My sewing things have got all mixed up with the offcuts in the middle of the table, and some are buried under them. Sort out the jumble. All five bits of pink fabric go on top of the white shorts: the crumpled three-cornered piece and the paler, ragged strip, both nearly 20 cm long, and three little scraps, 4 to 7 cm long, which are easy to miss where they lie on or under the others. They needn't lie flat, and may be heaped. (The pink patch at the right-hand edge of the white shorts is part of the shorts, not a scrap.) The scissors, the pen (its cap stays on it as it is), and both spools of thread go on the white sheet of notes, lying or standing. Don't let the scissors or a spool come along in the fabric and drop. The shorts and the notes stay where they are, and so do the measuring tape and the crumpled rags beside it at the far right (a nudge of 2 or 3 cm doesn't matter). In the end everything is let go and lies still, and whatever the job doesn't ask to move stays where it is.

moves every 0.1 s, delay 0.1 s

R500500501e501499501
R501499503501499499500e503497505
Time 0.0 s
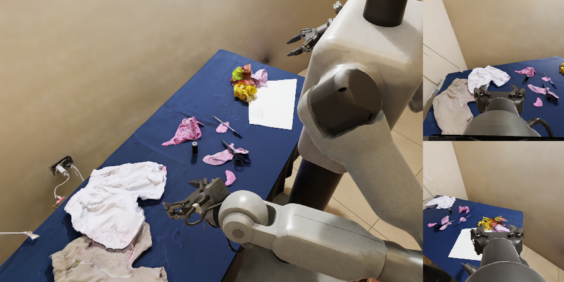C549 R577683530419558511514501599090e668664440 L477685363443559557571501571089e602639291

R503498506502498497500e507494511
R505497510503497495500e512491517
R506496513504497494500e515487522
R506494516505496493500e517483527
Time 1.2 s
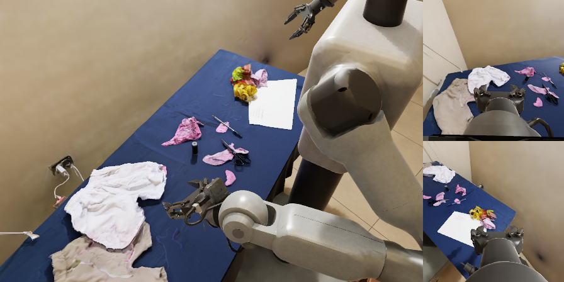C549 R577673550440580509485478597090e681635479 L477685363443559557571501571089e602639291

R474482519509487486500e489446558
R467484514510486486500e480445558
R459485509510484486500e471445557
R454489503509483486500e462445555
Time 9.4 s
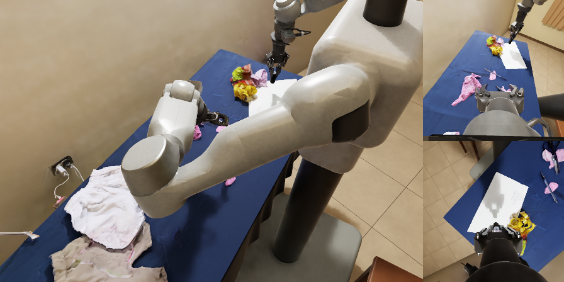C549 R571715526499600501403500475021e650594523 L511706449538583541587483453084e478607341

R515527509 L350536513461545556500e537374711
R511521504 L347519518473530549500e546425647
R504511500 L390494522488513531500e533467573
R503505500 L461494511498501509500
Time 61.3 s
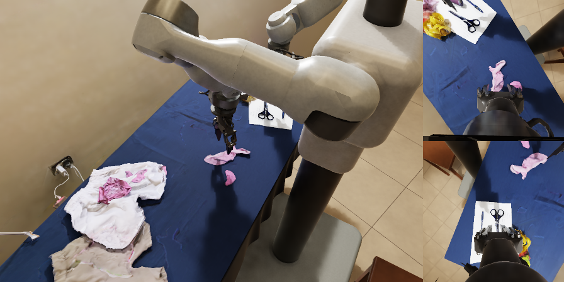C549 R560714492501600500400501509032e633598528 L512717430499600500544500410072e478577383

R498497500
R499498500
R498498500
R498498500
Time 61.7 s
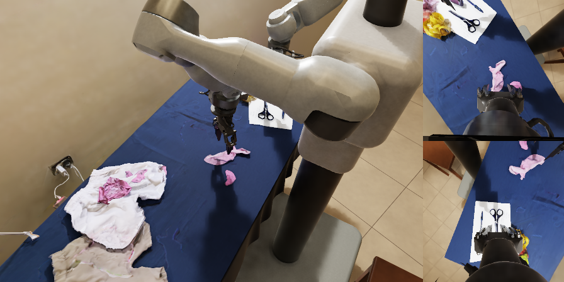C549 R560714492501600500400501509032e633598528 L512717430500600500544500410072e478577384

R498498500
hold
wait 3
L502515500500501500500
L504530500500502500500
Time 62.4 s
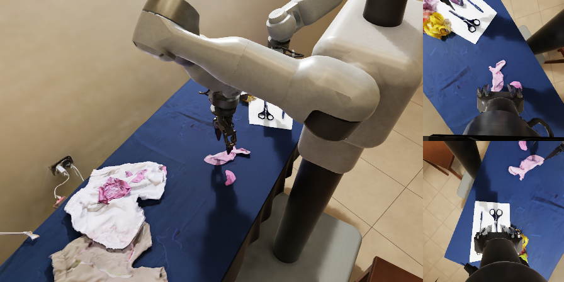C549 R560713492501600500400501509032e633598528 L511718431499600501544501410072e478579385

L505535497
L503530497
L501520499
L502514499
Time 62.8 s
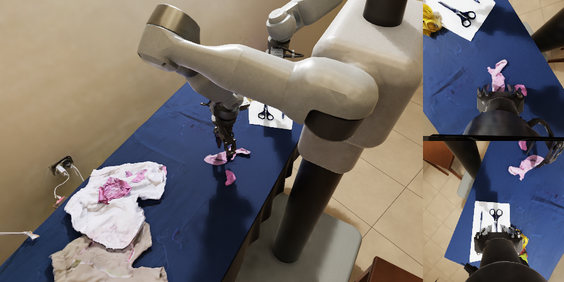C549 R560713492501600500400501509032e633598528 L513730430499600500543500409072e478586388

L501507500
L501503499
L501501499500501500495
L501501499500501500495
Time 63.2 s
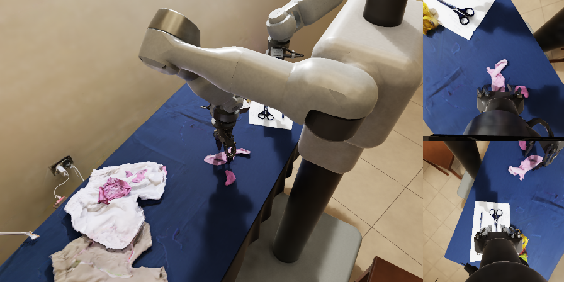C549 R560713492501600500400501509032e633598528 L512731430499600500542501409072e478588389

L501501499500500500492
L501501499500500500492
L502501499500500500492
L502501499500500500492
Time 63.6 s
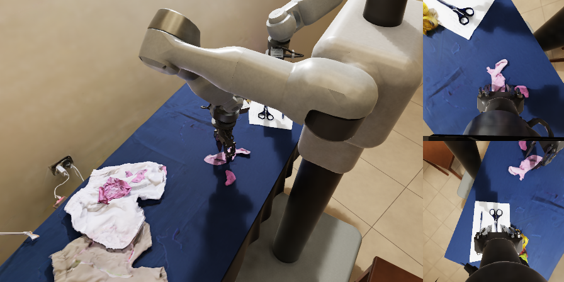C549 R560713492501600500400501509032e633598528 L512731430499600500542501409061e478588389

L501500500500500500492
L501501501500500500492
L500501502501500500492
L500501501501500500492
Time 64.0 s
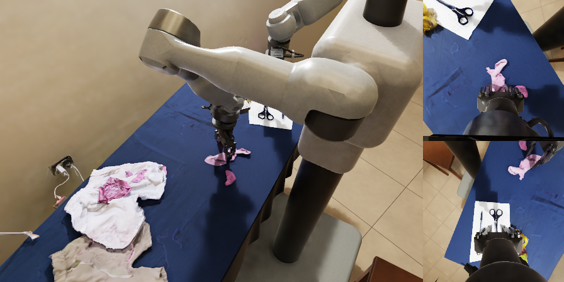C549 R560713492501600500400501509032e633598528 L513731430499600500542500409054e478588389

L500501501501500500492
L500501502500500500492
L500501502500500500495
L499501502501500500506
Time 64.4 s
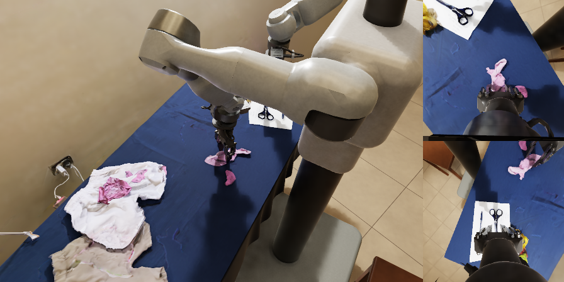C549 R560713492501600500400501509032e633598528 L513731430499600500542500409051e478587388

L499489502
L500478501
L499460502
L500451501
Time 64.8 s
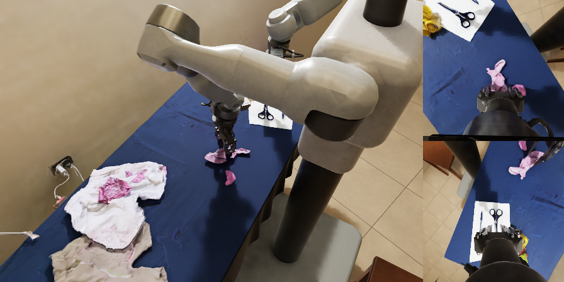C549 R560713492501600500400501509032e633598528 L513723429500600500542500409051e478582386

L499454502
L500463501500500500506
L499480500
L499492502500500500506
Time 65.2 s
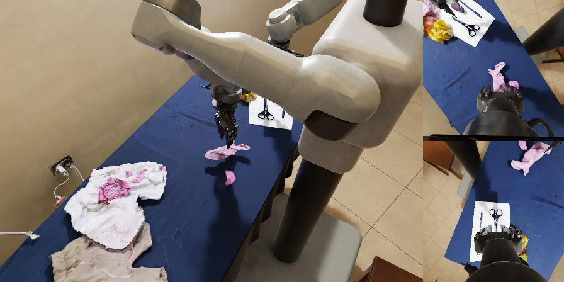C549 R560713492501600500400501509032e633598528 L513709430499600501542501409047e479571382

hold
L500499501500500500506
hold
L499499501501500500506
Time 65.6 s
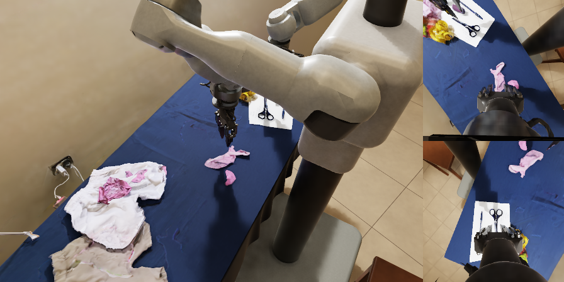C549 R560713492501600500400501509032e633598528 L513709430500600500542500409043e479570382

hold
L499500500500500501506e502497503
Le502497504
L499500500500500500506
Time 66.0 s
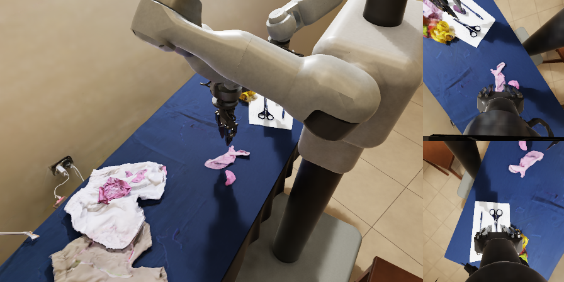C549 R560713492501600500400501509032e633598528 L513709430499600500542501409038e479570382

hold
L499500500500500500506
hold
L500500500500500500506
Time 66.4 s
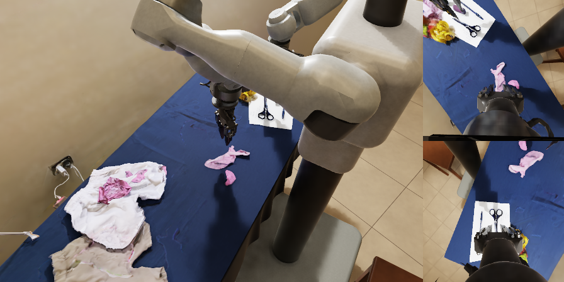C549 R560713492501600500400501509032e633598528 L513709430499600501542501409034e479569382

hold
L500500500500500500506
hold
L501500500500500500506
